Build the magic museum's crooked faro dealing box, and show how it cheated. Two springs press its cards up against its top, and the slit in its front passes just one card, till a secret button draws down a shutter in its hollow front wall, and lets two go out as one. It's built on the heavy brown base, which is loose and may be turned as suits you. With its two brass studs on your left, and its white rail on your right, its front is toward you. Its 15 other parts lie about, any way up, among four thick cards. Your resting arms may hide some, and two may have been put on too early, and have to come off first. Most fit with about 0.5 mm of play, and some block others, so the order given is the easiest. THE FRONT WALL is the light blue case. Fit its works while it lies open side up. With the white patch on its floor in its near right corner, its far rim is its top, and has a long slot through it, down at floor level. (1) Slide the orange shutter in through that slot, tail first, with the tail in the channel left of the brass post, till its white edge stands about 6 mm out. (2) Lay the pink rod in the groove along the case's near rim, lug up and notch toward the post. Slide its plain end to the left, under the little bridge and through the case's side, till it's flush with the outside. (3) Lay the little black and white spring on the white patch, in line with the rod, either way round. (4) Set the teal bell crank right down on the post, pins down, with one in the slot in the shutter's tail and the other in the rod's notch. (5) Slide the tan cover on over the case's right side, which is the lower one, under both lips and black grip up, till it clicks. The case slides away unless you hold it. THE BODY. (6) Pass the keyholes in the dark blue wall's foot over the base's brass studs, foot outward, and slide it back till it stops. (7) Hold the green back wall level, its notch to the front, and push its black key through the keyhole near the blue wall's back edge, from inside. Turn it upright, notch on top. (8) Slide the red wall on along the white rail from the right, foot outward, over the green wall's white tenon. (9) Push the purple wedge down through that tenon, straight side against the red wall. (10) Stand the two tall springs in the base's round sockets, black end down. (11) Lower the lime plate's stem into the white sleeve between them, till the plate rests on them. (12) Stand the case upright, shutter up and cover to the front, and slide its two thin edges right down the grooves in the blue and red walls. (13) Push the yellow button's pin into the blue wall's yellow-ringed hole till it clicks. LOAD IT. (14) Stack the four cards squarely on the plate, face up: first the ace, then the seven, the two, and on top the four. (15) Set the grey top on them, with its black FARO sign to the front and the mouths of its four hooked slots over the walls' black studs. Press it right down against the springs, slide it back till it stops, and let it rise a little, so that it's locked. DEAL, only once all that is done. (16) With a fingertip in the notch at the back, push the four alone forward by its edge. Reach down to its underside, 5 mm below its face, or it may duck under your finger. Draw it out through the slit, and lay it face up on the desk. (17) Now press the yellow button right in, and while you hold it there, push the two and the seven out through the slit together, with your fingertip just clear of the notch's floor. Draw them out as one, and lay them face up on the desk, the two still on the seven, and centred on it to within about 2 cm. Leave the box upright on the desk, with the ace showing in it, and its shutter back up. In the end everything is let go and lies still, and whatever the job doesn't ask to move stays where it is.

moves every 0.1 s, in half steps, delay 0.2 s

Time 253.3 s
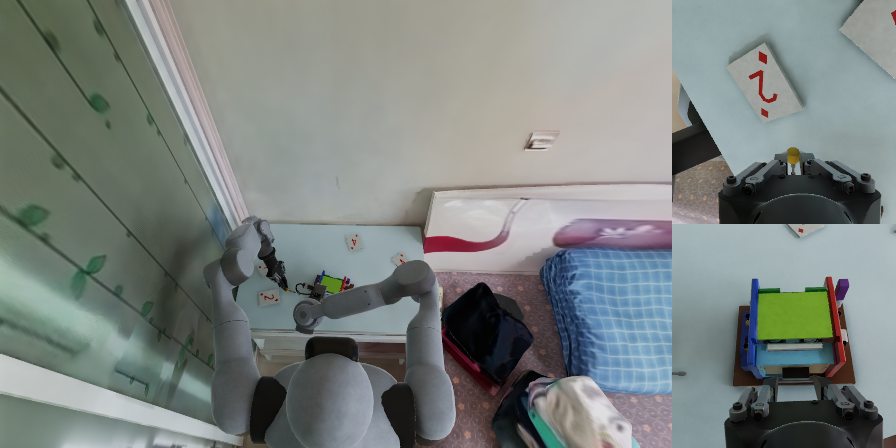C555 R481834385515587546596498473041e556734362 L442839402534583457530534589013e417723363

R525438510498488500536 L525502502
R535444518496484499536 L525502502500498500490
R543444527496484499525 L525500502
R524462515498490500507 L516500500
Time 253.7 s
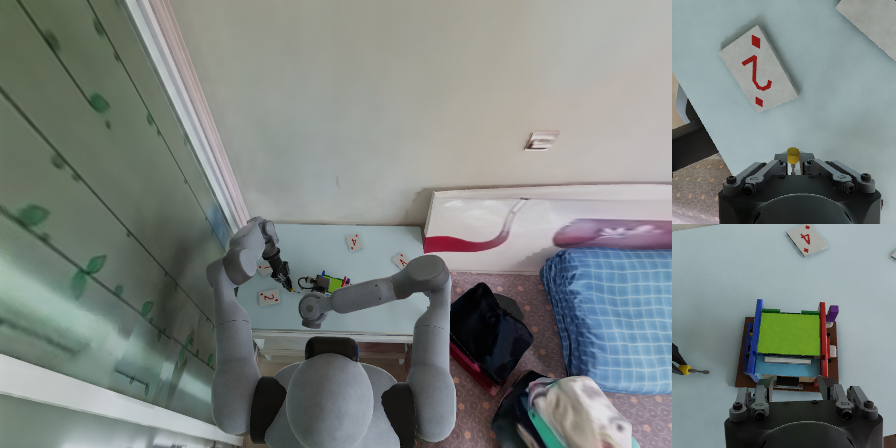C555 R486822387511588545598497483069e564727361 L447840402534583457530534589013e419722363

R534478521499492502500 L516500500
R549488525496486501500 L519500504
R567484538498486499500 L521500503e498502500
R542488521498490499500 L515500503e496502499
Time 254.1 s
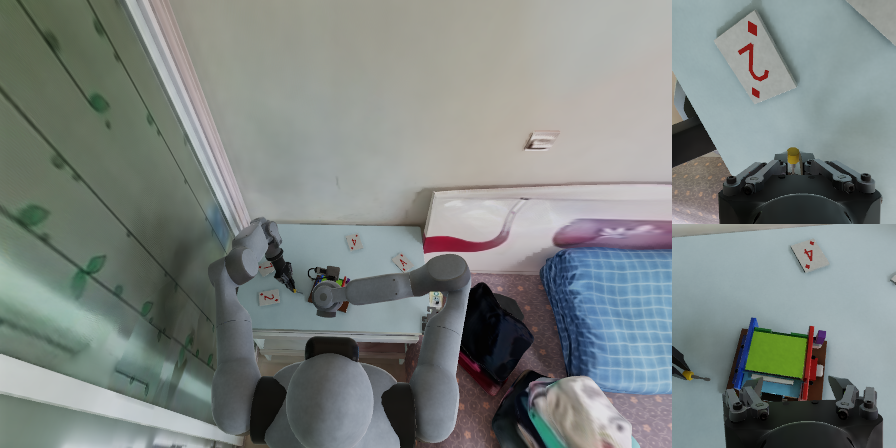C555 R494816393506589545600498492076e576721358 L449841401535583457529534589013e419722363

R543494525498492500500 L515502501
R551498531498488500500 L514504499
R569498539498488499500 L518502498
R545498526498492500500 L514502499
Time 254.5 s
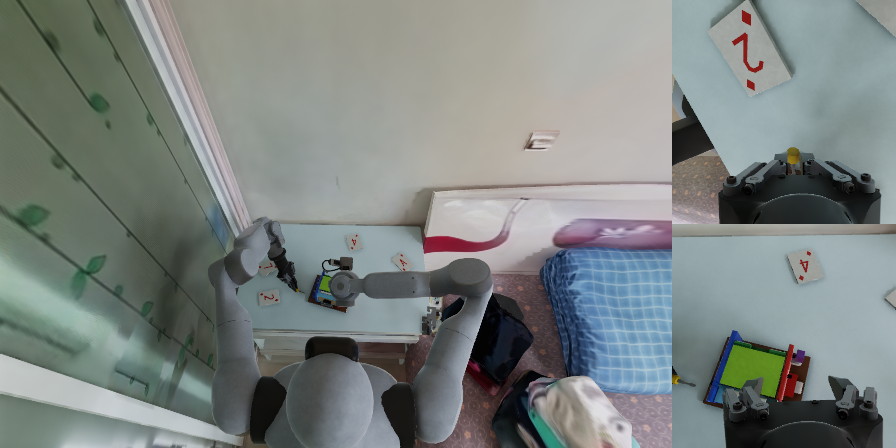C555 R504815398502590543600497501076e587718352 L452841402535584457529534590013e420723363

R548498528500494500500e543506471 L513500501
R553500531498488500500e547506466 L515500503
R565502538496488501500 L519502502
R545500526498492499500 L515502501
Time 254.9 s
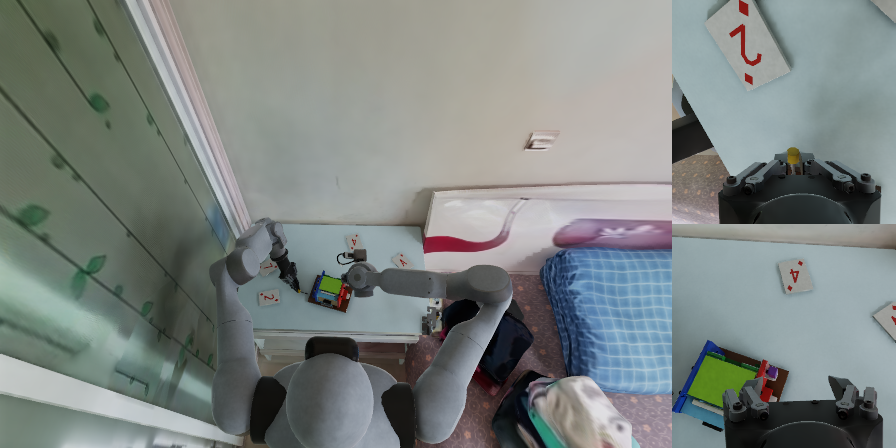C555 R514815404498591542599498510076e597717346 L454841401535583457529534589013e421723364

R548496528500494498500 L508500500
R553498531498488500500 L504500501
R570498543500490500500 L504500501
R548498530500494500500 L504500501
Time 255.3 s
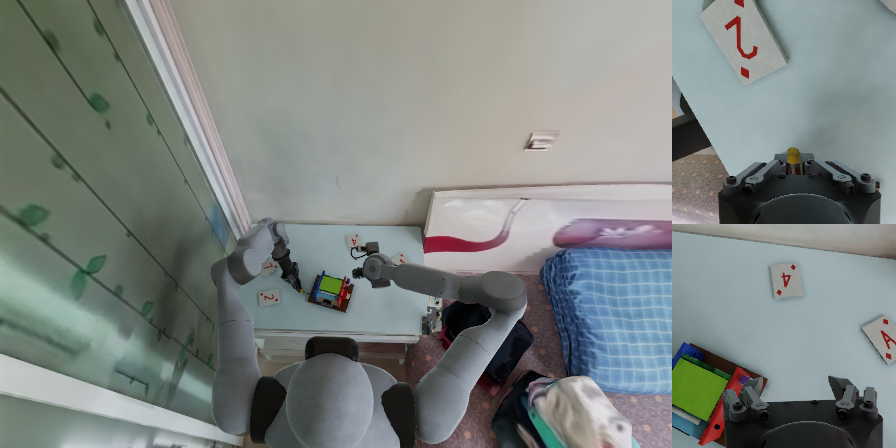C555 R524815410495591540598498518076e604717340 L455841401535583457529534589013e421723364

R545498526498492500500 L504500501
R553498533498486500500e514472482
R572498542500490500500e514464480
R552498529500494498500 Le489504498
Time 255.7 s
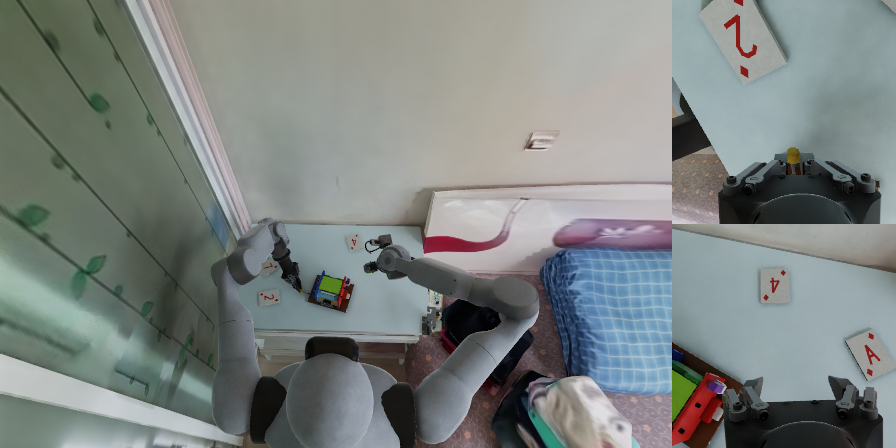C555 R534815417490592539596499527076e608715336 L455841401535583457529534589013e421723364

R552502527500494498500 Le489504498
R553506533500486500500
R571508539500488500500e499470494
R549508523498494500500e488458503 L496502499
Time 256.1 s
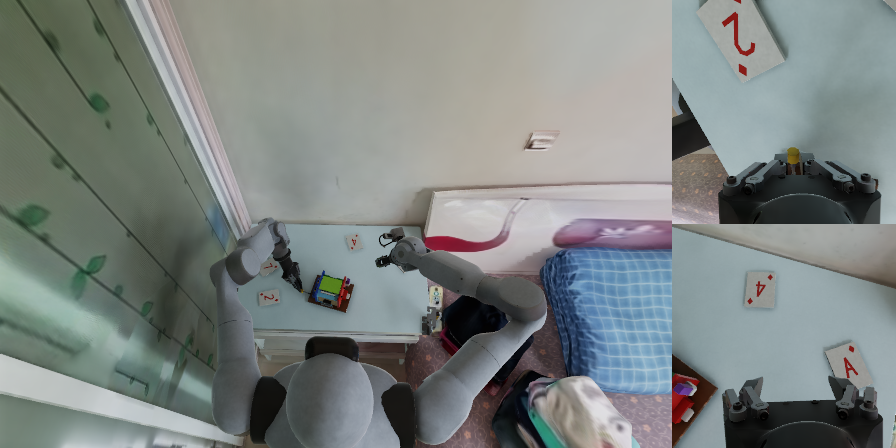C555 R546816424486592538593499537076e610710334 L456841402535583457529533590013e420723364

R545516526500492498500
R544534529500484500500
R558548529500484500500
R540532519500492500500e476480520
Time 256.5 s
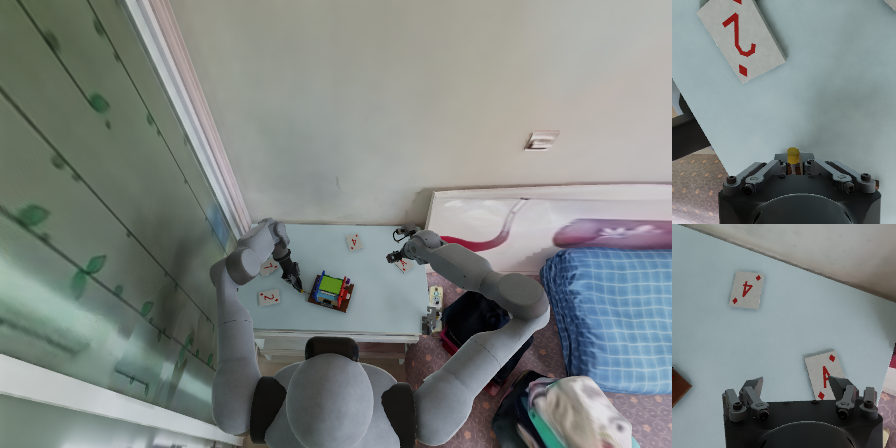C555 R554819429483592537590499544076e608707334 L456841401535583457530533589013e420723364

R526540512498492500500e468478528
R522548515500486498500
R534558512500490498500
R522552507500492500500
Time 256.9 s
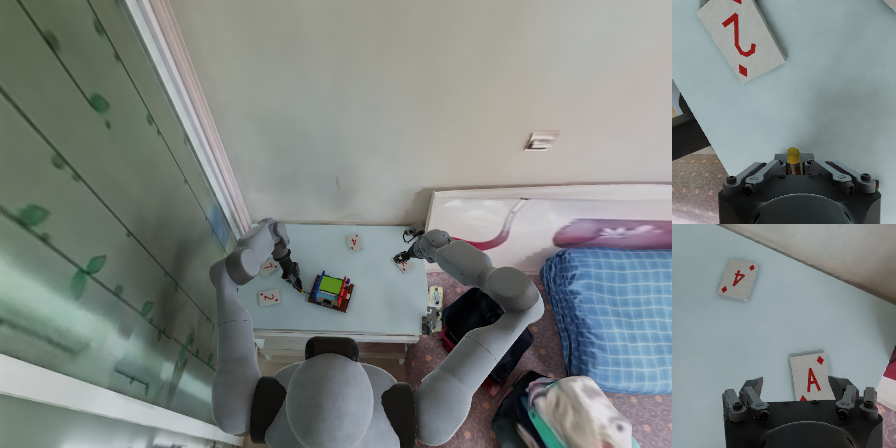C555 R560828433479591535585499552076e605707338 L456841401535583457529534589013e420724364

R512526505e481500517
R507522502498496500500e479496517
R505520505500494498500
R509524504
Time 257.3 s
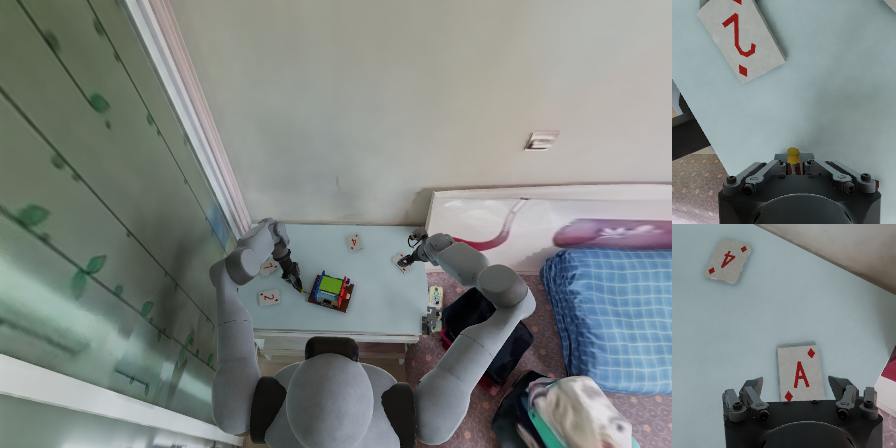C555 R562835434477591534583500556076e602710341 L456841401535583457529534589013e420724364

R504524499498496500500
R502518500
R505514503
R502514501500498500500
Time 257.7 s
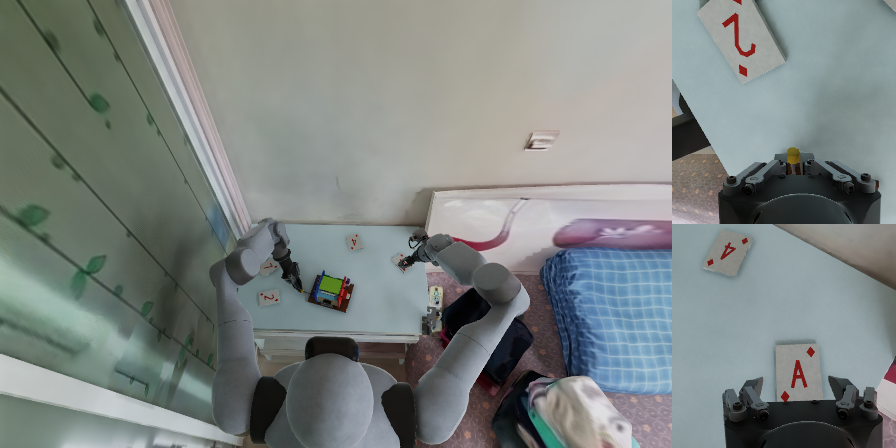C555 R564839435477591533581500558076e600712344 L456841401535583457529534589013e420724364

R502514500e488500509
R502514500500496500500e488500509
R502508500
R502504501
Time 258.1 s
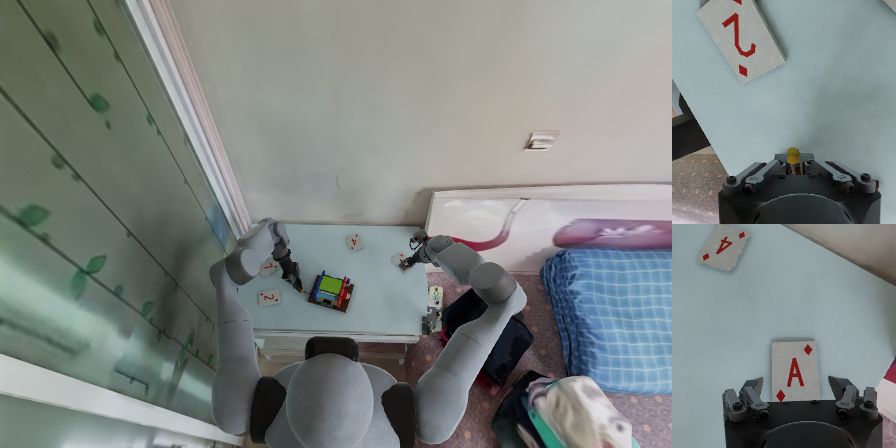C555 R564842435476591533580500560076e598713345 L456841401535583457529534589013e420724364

R500504498
hold
hold
hold
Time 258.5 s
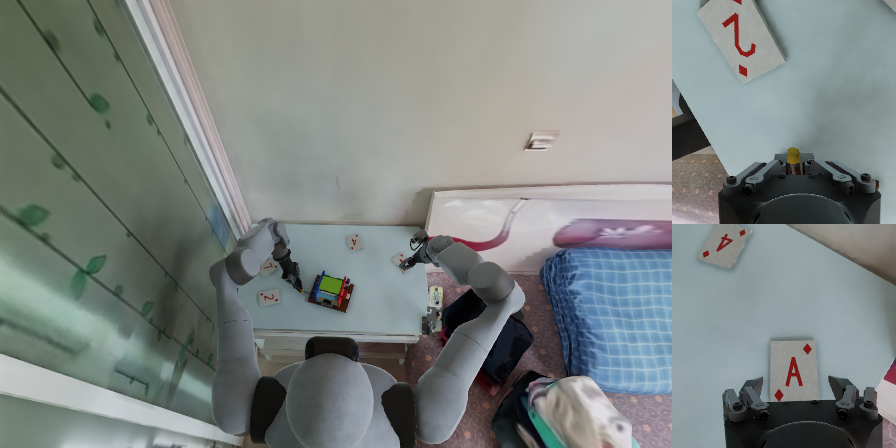C555 R565842435476591533580500560076e598713345 L456841401535583457529534589013e420723364

L504498499500498500490
L508498498500494500490
L512498497
L514496497
L512498499
L510498500
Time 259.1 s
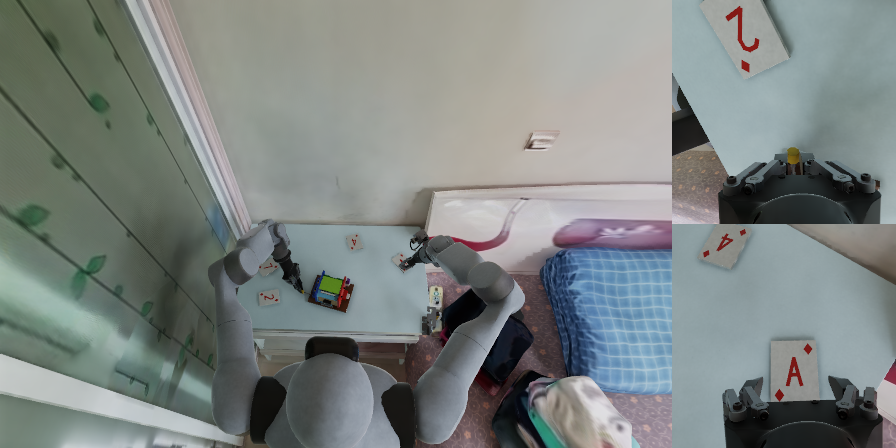C555 R565842435476591533580500560076e598713345 L457842400536583458527534590013e420722363

L511498502
L510498500
L511496502
L513496501
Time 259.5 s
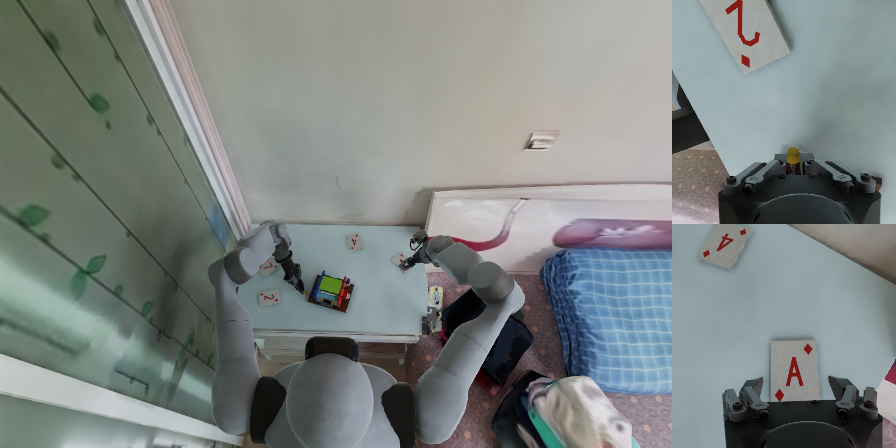C555 R565843435476591533580500560076e598713345 L458842400536583458527534590013e420722364

L511496502
L510498500
L510498500
L510498500
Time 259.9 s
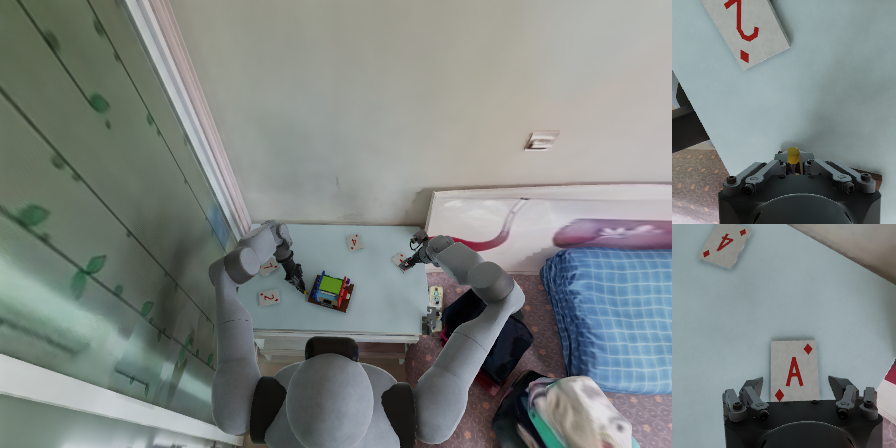C555 R565843435476591533580500560076e598713345 L459842400536584458527534590013e420722364

L508498500
L508498498
L506498499
L504498499
